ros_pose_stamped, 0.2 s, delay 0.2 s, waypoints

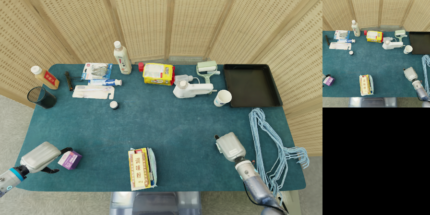R 347 -319 50, 0 0 -100, 94 33 0, 77, tips -14 80 144, -17 146 150, -25 79 87, -35 84 69, -49 88 54. L 268 420 72, -7 -16 -98, 91 -41 0, 83, tips -13 67 150, -7 137 160, 12 71 98, 28 78 86, 43 82 74. Camera 267 -13 765, 36 0 -93, 3 -100 1
right_pose: {position: {x: 0.3467, y: -0.3194, z: 0.0500}, orientation: {x: -0.579, y: -0.816, z: 0.001, w: 0.001}}
right_gripper: {position: 0.0766}
right_thumb: {thumb_x: -0.0144, thumb_y: 0.0800, thumb_z: 0.1436}
right_index: {index_x: -0.0171, index_y: 0.1459, index_z: 0.1504}
right_middle: {middle_x: -0.0253, middle_y: 0.0787, middle_z: 0.0869}
right_ring: {ring_x: -0.0353, ring_y: 0.0838, ring_z: 0.0687}
right_little: {little_x: -0.0488, little_y: 0.0881, little_z: 0.0544}
left_pose: {position: {x: 0.2681, y: 0.4196, z: 0.0725}, orientation: {x: 0.837, y: 0.540, z: -0.074, w: 0.048}}
left_gripper: {position: 0.0825}
left_thumb: {thumb_x: -0.0132, thumb_y: 0.0671, thumb_z: 0.1495}
left_index: {index_x: -0.0069, index_y: 0.1368, index_z: 0.1598}
left_middle: {middle_x: 0.0124, middle_y: 0.0706, middle_z: 0.0985}
left_ring: {ring_x: 0.0283, ring_y: 0.0778, ring_z: 0.0858}
left_little: {little_x: 0.0427, little_y: 0.0815, little_z: 0.0740}

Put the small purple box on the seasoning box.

right_pose: {position: {x: 0.3470, y: -0.3194, z: 0.0501}, orientation: {x: -0.580, y: -0.815, z: 0.001, w: 0.001}}
right_gripper: {position: 0.0731}
right_thumb: {thumb_x: -0.0145, thumb_y: 0.0797, thumb_z: 0.1439}
right_index: {index_x: -0.0170, index_y: 0.1462, index_z: 0.1504}
left_pose: {position: {x: 0.2685, y: 0.4209, z: 0.0323}, orientation: {x: 0.839, y: 0.537, z: -0.073, w: 0.046}}
left_gripper: {position: 0.0850}
left_thumb: {thumb_x: -0.0132, thumb_y: 0.0673, thumb_z: 0.1494}
left_index: {index_x: -0.0068, index_y: 0.1365, index_z: 0.1599}
